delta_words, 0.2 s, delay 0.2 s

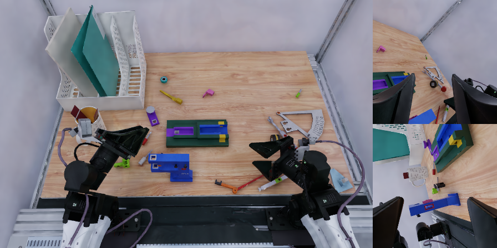R 220 789 379, -53 32 78, 25 94 -22, 83. L -136 636 382, 51 -25 82, 50 -69 -52, 44. Camera 920, -1 85 53, 100 1 0

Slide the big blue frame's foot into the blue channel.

L right 2 down 19 near 10 tipnear 4 cw 4 tipleft 27 close 1
